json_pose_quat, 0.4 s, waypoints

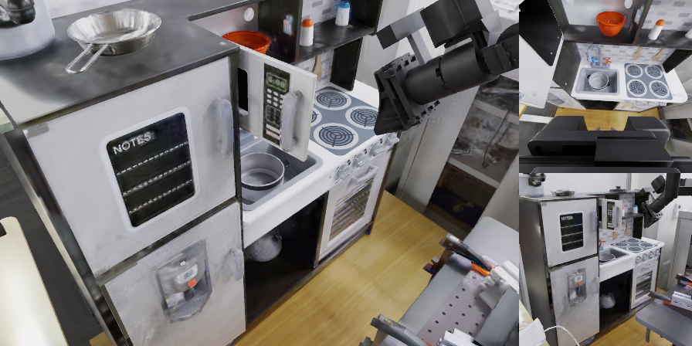R 347 0 223, 74 -1 -68, 1 -100 2, 20. Camera 100 525 596, 54 -52 -66, -69 -73 0
{"arm": {"position": [0.347, 0.000, 0.223], "rotation": [0.008, 0.916, 0.010, 0.402], "gripper": 0.020}}

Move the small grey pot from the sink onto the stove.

{"arm": {"position": [0.461, 0.043, 0.108], "rotation": [-0.062, 0.912, 0.152, 0.375], "gripper": 0.029}}
